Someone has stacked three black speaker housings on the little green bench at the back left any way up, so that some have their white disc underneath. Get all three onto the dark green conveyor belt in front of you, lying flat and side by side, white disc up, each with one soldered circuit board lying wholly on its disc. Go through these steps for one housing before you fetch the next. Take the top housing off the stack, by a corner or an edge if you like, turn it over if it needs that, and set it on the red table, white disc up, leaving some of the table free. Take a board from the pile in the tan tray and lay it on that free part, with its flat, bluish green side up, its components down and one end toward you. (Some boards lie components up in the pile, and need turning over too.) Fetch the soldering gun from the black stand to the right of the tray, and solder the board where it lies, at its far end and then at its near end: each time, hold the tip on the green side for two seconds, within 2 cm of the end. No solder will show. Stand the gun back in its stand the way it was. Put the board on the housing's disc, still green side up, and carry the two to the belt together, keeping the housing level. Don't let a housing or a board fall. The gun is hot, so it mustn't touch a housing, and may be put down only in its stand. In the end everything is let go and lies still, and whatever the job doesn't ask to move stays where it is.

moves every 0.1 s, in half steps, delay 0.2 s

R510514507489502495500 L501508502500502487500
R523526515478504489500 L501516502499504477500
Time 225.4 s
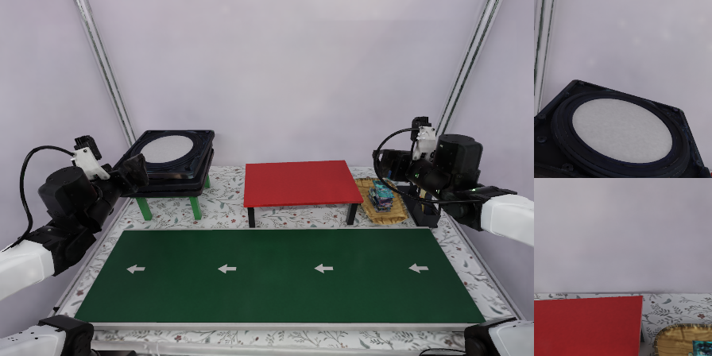C538 R576597397480519596597518517088 L412590386500499600596473500088

R534540525465506483500 L503528505499504462491
R545538532460508480500 L505532506500506452491
R545536530456506479494 L504530507500508444490
R544544528454504478494 L505522506504508439495
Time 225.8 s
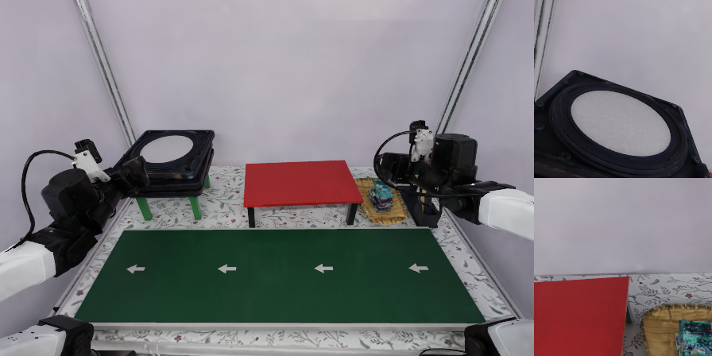C538 R580603399484532593598516511088 L412594386500501600594465500082

R545552524450502479493 L503514505506508437492
R546556522447500480500 L503514505507508435494
R544560521447500482500 L502516507506508437492
R542562521448498485500 L504514507504508437495
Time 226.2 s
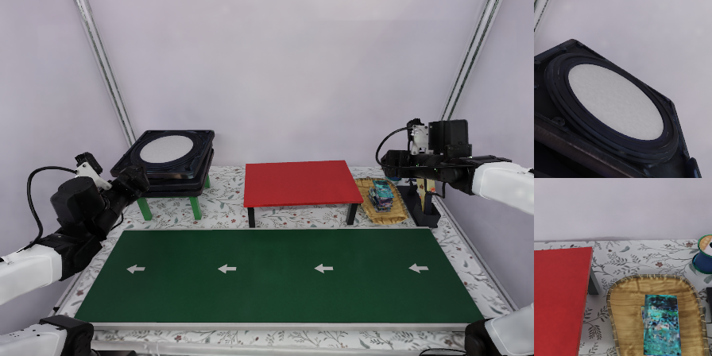C538 R587610405492553584600509504081 L413601387503504600582443500072

R533566516456498487500 L504514507504508437492
R527568514464496489500 L505512506505506435494
R517564511475496493500 L503512505505506435492
R511552514487496496500 L503512505506506437495
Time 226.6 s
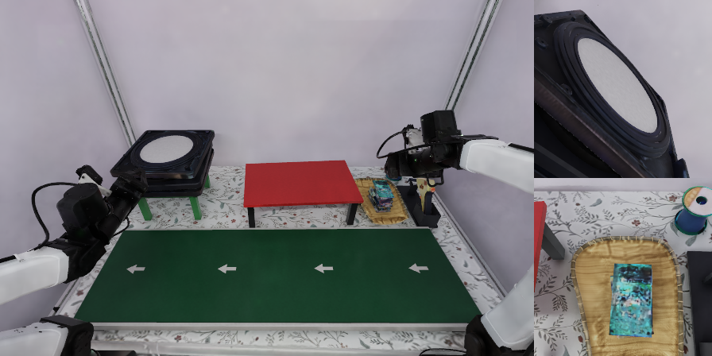C538 R594621410498573569600502501080 L413607388506505600563423500063

R506524514 L501500504508504452500
R503516518 L501498504507504454494
R501516519504496499500 L503494503509504457495
R500524521504498499500 L501498502506504458500
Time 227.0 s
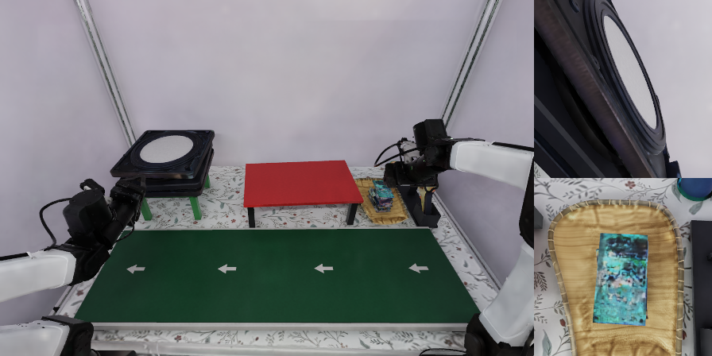C538 R595631410499580560600500501080 L413612389508506599542409502056

R500522515 L501504502504504459495
R500512513 L499502504505504462495
R501500511506498500500 L499500504505504462500
R501496511506498500500 L499498502505504468500
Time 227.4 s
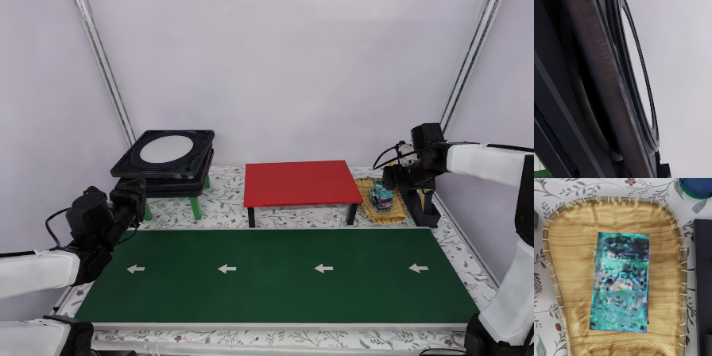C538 R595634411499580560600500501080 L414615390510505599526403502049

R500496508 L501496502505504468500
R500496508 L501494502507504469500
R500496506 L499496502507502471500
R501498504 L498494499506502479500
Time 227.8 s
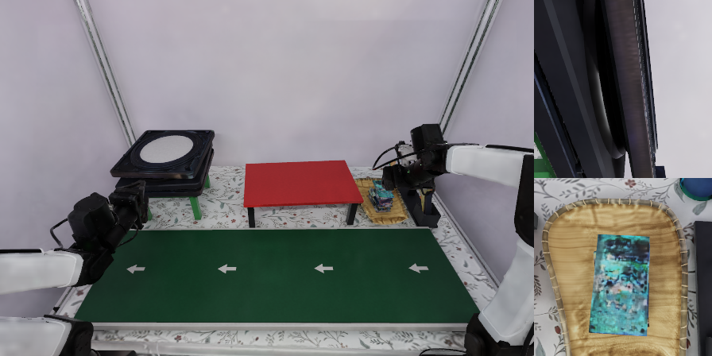C538 R595634412499579561600500501080 L414617390511505599512401504047

L498484499508502486500
L498480499509502490500
L498482499508500494500
L498484499506500495500
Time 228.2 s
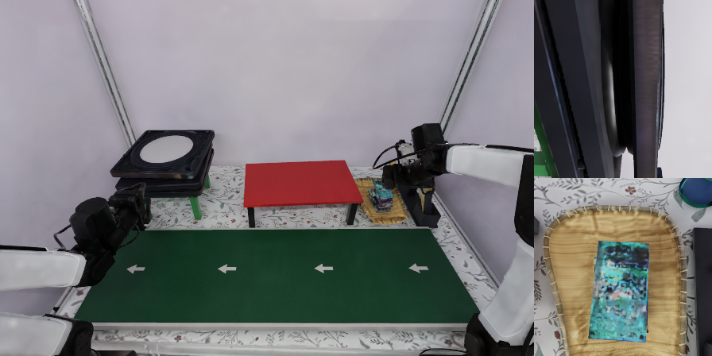C538 R595633413499578562600500502080 L414619390512505599504400504047

L498488499505500497500
L498492499
L498492499
hold
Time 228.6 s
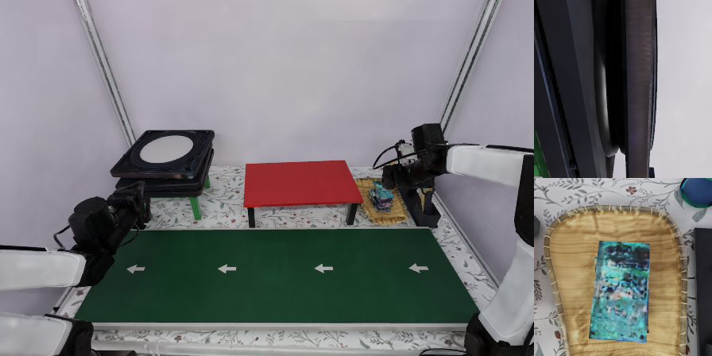C538 R595634413499578562600500502080 L414617391512502599501400502047

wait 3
L500498508500490500500
L497496516500480500500
L496494526501468498500
L496488534501462498500
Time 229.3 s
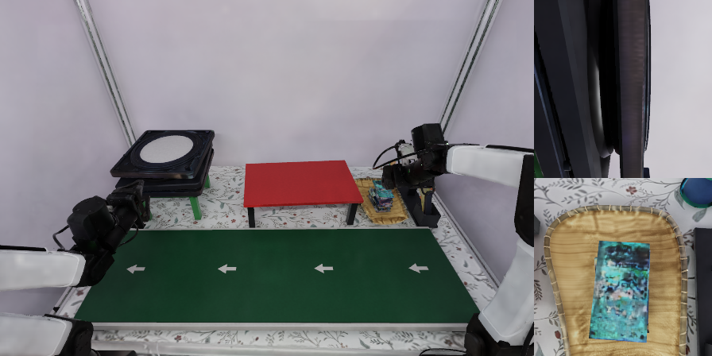C538 R595634413499578562600500502080 L414617391511501599501400501047

L491476531505466497500
L485468529507466498500
L482470524507466498500
L490476526505466497500
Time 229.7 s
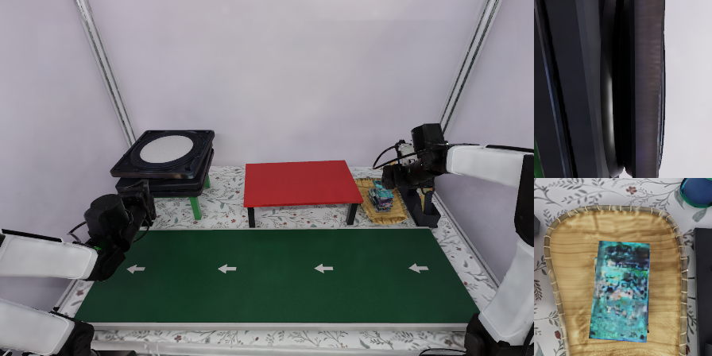C538 R595634413499578562600500502080 L414619394499504600502400504047

L494480521505474497500
L494482519503474497500
L492482519503474497500
L498480522503474497500
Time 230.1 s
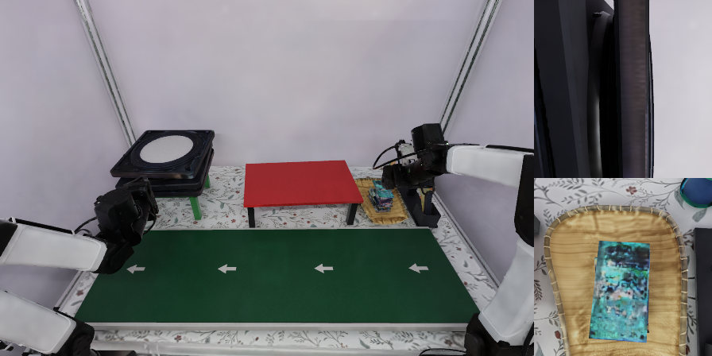C538 R595634413499578562600500502080 L413617396487502599501400503047

L499486518502480499500
L498492512500486500500
L500492506500492500500
L504490507
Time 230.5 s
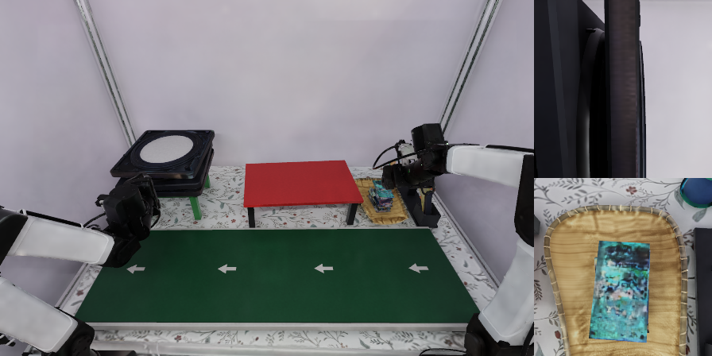C538 R595634413499578562600500502080 L412616398477501597500400502047

L506492508
L508492509
L508494507
L505502504
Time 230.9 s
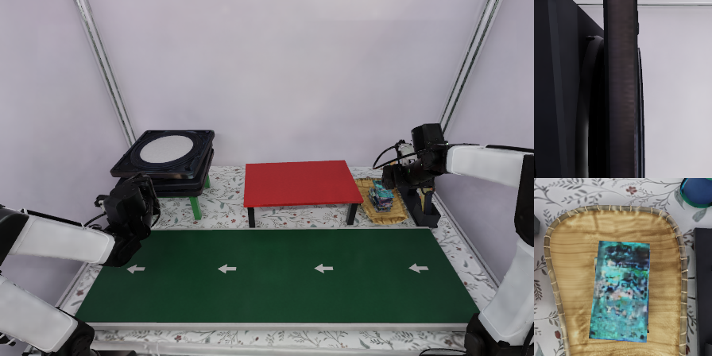C538 R595634413499578562600500502080 L412615398475501597500400501047

L502508501
L500510500
L500508500
L500504500
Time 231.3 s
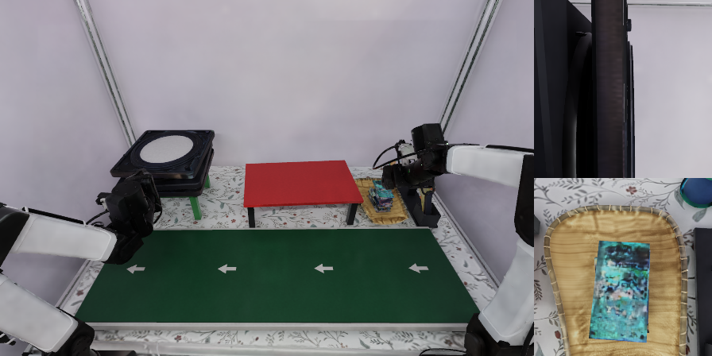C538 R595634413499578562600500502080 L413614399475500597500400500047

hold
hold
hold
hold
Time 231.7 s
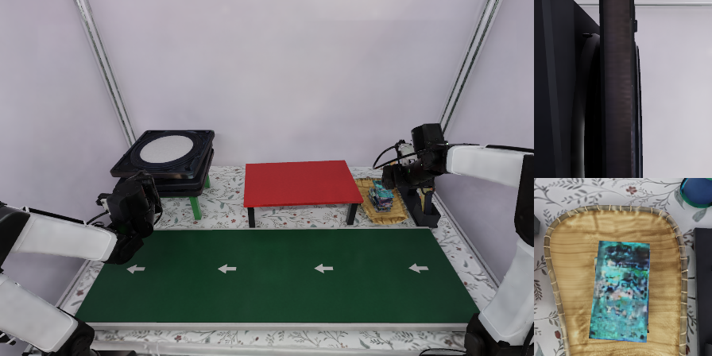C538 R595634413499578562600500502080 L413615399474502597500400502047

hold
L502496509502510499500
L503496518502518499500
L506496523502526499500
L505496525502528499500
L509496519502524501500
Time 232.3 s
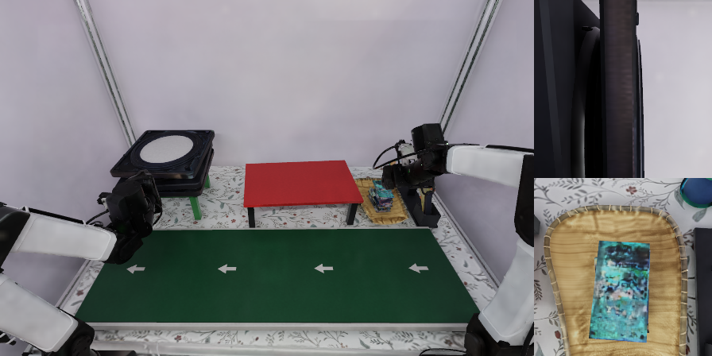C538 R595634413499578562600500502080 L413615400478502598500400502047

L514496517502528501500
L514496517502530501500
L509496517502534499500
L510496516502536499500
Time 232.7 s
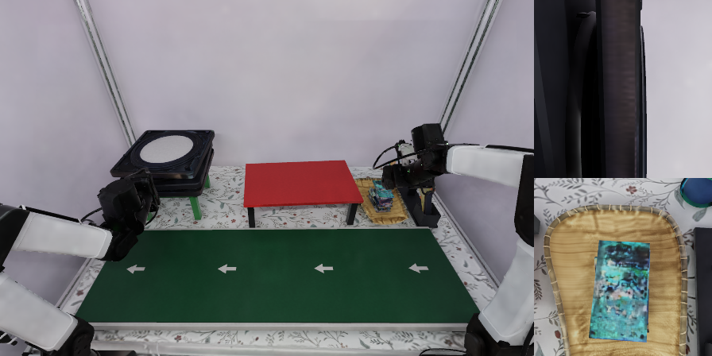C538 R595634413499578562600500502080 L413615402489502599500400502047

L515496513502538499500
L518496510502538501500
L517496505502530501500
L516496503502520501500
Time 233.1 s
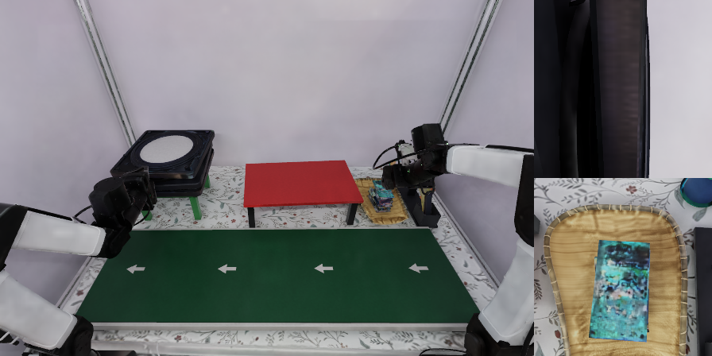C538 R595634413499578562600500502080 L412615405504503600499400503047

L512496502502512501500
L506494502504508501500
L501494502
L499494502
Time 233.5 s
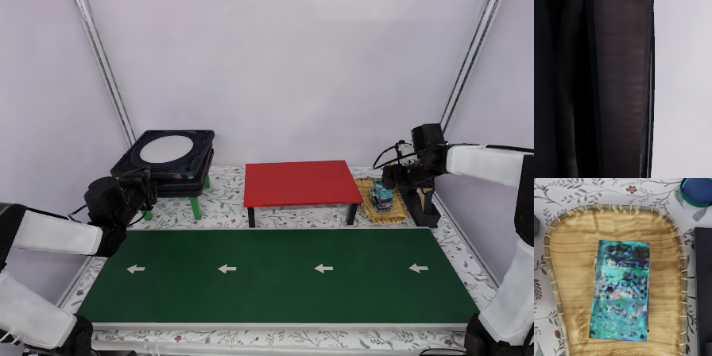C538 R595634413499578562600500502080 L414615405511503599499400503047

L498494501
L498490501
L498488501
L498490499
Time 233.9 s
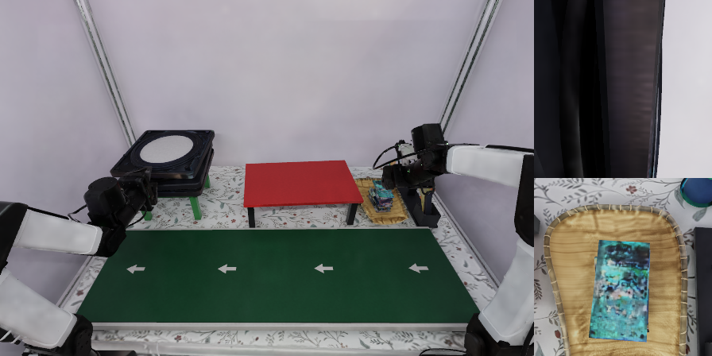C538 R595634413499578562600500502080 L414616405513503599499400503047

L498494499
L500496500
hold
hold
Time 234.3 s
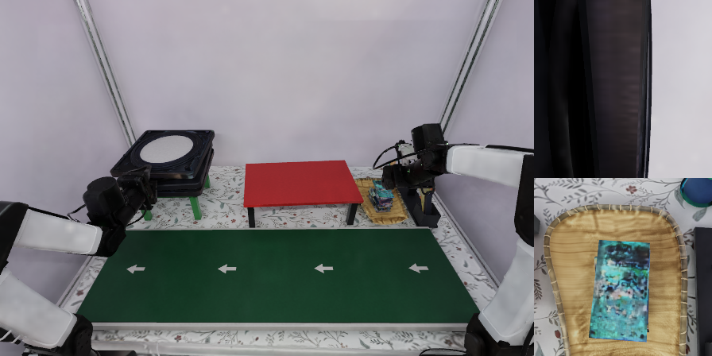C538 R595634413499578562600500502080 L414615405513501599499400501047

hold
hold
L500502500498498499460
L500502500498498499460
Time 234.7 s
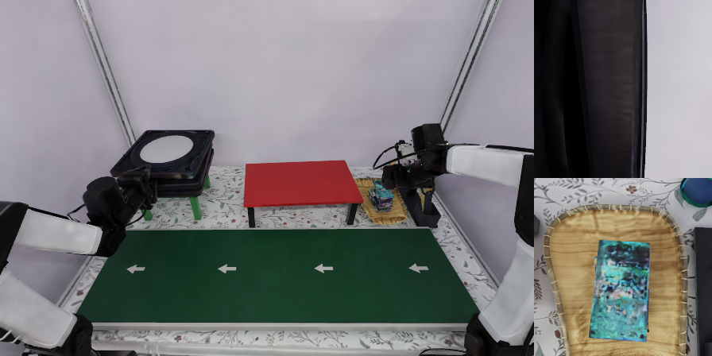C538 R595634413499578562600500502080 L414615405513501599499400501047

L500502500498500499467
L500500500500500500480
L500500500498500499480
L500500500498500499480
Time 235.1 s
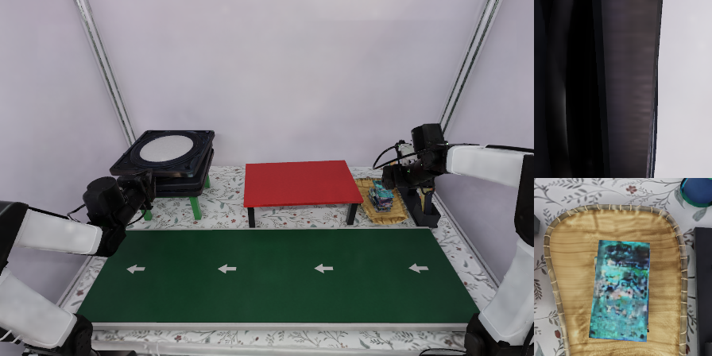C538 R595634413499578562600500502080 L414615405513501599500400501021

L501486498504500499490
L501472498511500499490
L501458498515500498490
L499446496521500498490
L499432496525500499490
L499418496530500498490
L499406496530500498490
L499392496530500498490
L499380496530500498490
L500370494532500497490
L500362494534500498490
L500358494535500496490
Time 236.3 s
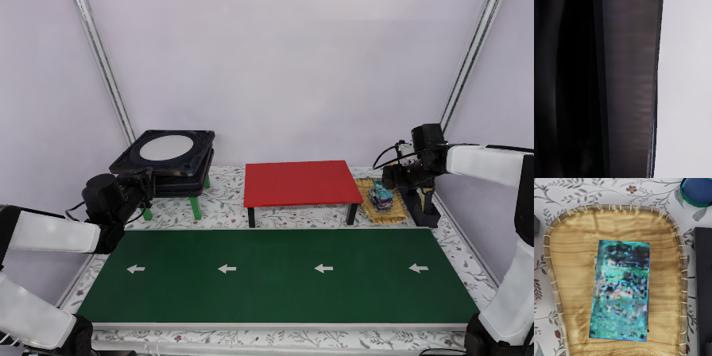C538 R595634413499578562600500502080 L414613406513503599501400503020

L509352492537500494490
L518344489539500495490
L516356488540498493490
L538370484540498493490
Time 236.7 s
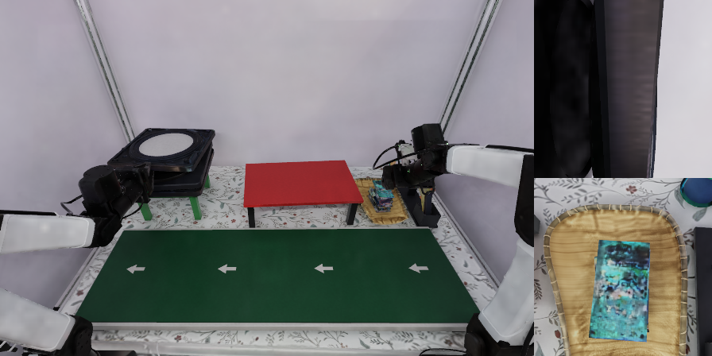C538 R595634413499578562600500502080 L414609406513506599501400505020

L558386482538498492490
L573396480535496494490
L579396480534494491490
L574396484534490489490
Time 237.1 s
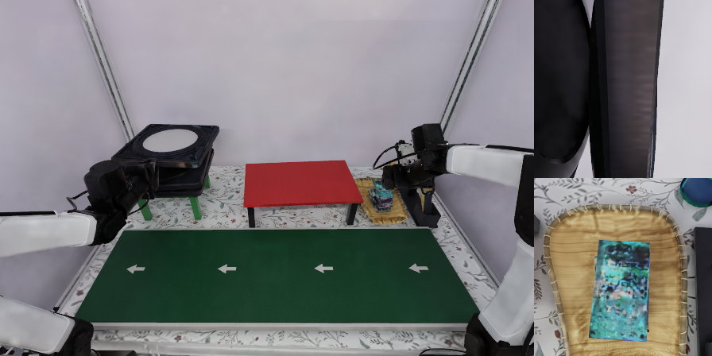C538 R595634413499578562600500502080 L421606405513505599503400505020

L566400488533486487490
L559408491532484484490
L560412489530484484490
L562410489531484480490
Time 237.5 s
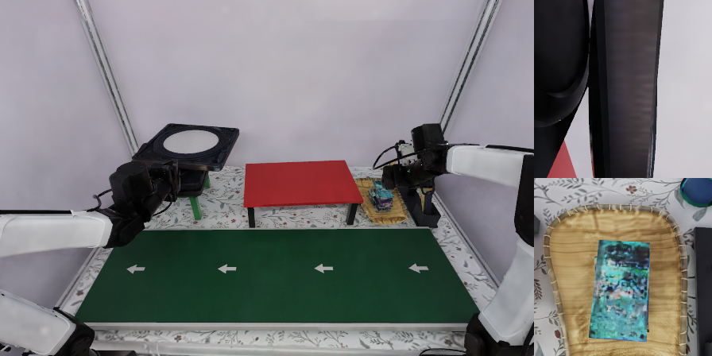C538 R595634413499578562600500502080 L437606402515506599506400505020

L564406490532484478490
L564404490530486476490
L564404490531486474490
L562408487529484473490
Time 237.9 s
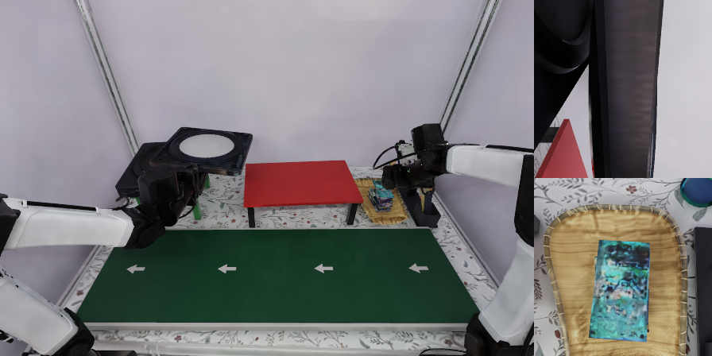C538 R595634413499578562600500502080 L450608400513508599510401507020

L564416488527484473490
L562426487525486472490
L560434489523486473490
L558440488521486473490
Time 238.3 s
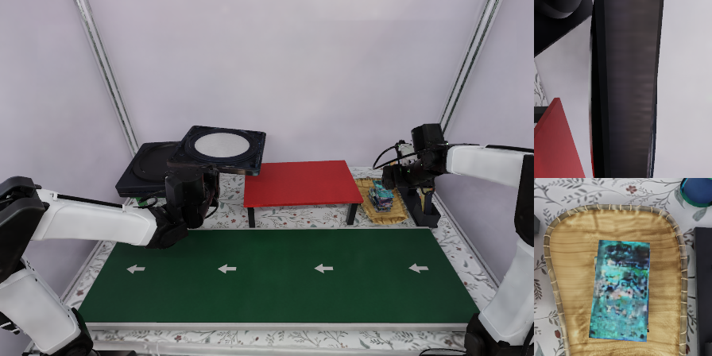C538 R595634413499578562600500502080 L463607398510506599510401505020

L558446488521486473490
L556452487521488473490
L556458487518490474490
L552464488518490476490
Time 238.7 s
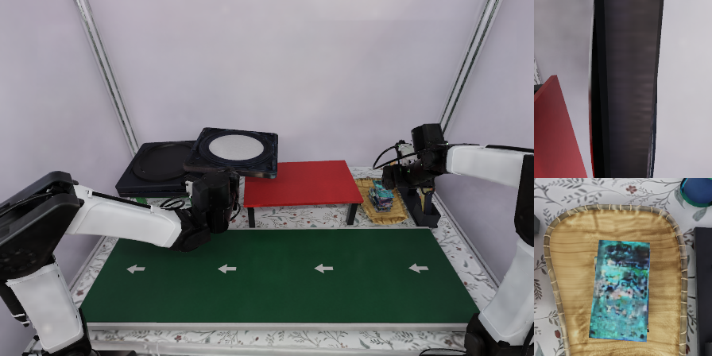C538 R595634413499578562600500502080 L474609396507505600511401504020

L552466488516490475490
L552468488516490475490
L553472489515490477490
L554474487513490477490
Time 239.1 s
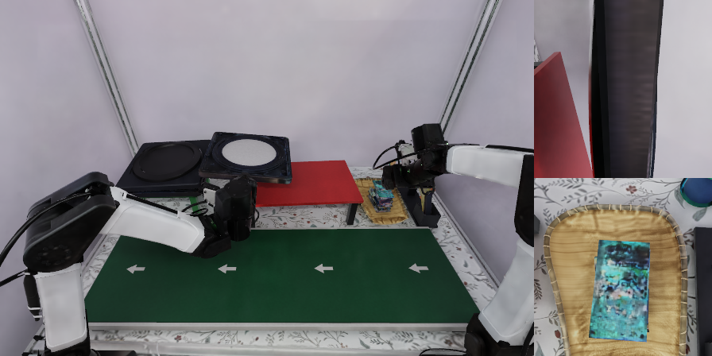C538 R595634413499578562600500502080 L485614395505503600511401503020

L554478487513492477490
L552480486513492479490
L554484487511492478490
L554486487510492480490
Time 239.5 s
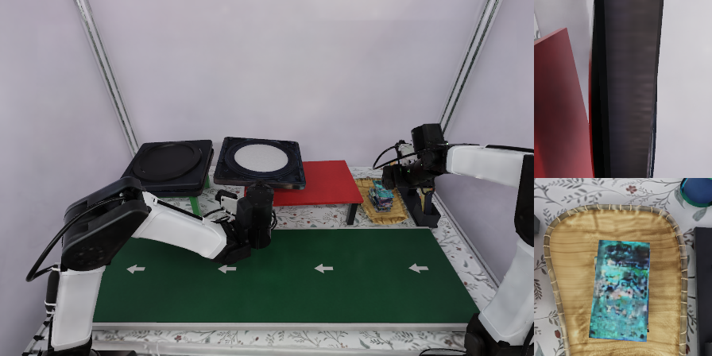C538 R595634413499578562600500502080 L494618393504503600511401502020

L554486487510492482490
L546492487510494482490
L537496488508494481490
L521500492508494481490
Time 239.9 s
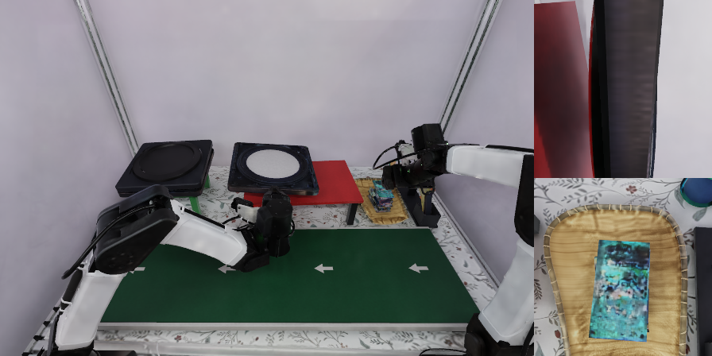C538 R595634413499578562600500502080 L503623392502502600510401501020

L512500493508494481490
L503496497508494479490
L501492496508496479490
L501490496508496479490
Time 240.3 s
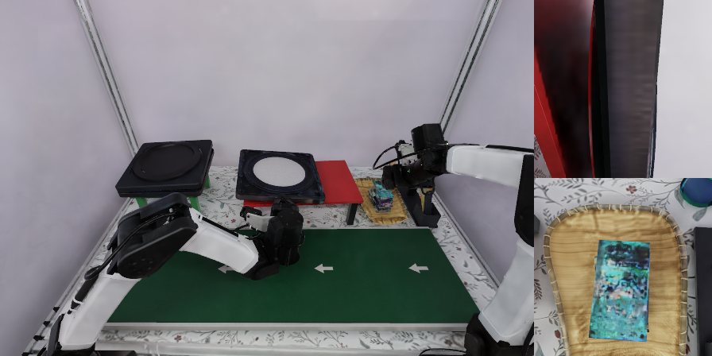C538 R595634413499578562600500502080 L507630391501502600512401502020

L501492496507498483490
L501496496506498485490
L501492496506498487490
L502496494505498489490
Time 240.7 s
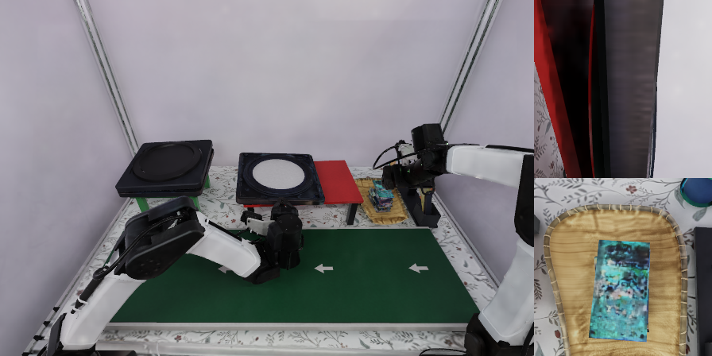C538 R595634413499578562600500502080 L507632391500500600508400500020

L502498494505498491490
L502502494504498493490
L503506497502498494490
L503502497
